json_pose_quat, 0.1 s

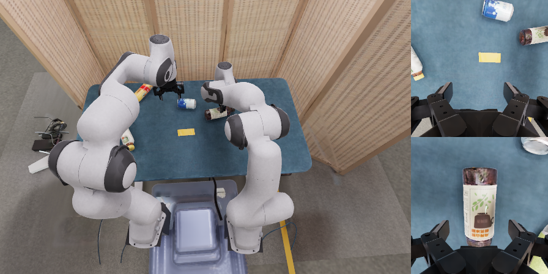R 641 -97 108, 0 1 -100, 94 35 0, 85. L 492 152 357, 0 1 -100, 17 -99 -1, 73. Camera -162 -34 1205, 47 1 -88, 5 -100 2
{"right": {"position": [0.641, -0.097, 0.108], "rotation": [0.002, -0.572, -0.820, -0.002], "gripper": 0.085}, "left": {"position": [0.492, 0.152, 0.357], "rotation": [0.003, -0.996, -0.086, -0.001], "gripper": 0.073}}

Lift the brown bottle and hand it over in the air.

{"right": {"position": [0.642, -0.097, 0.106], "rotation": [0.002, -0.571, -0.821, 0.000]}, "left": {"position": [0.494, 0.151, 0.357], "rotation": [0.001, -0.997, -0.083, 0.002]}}
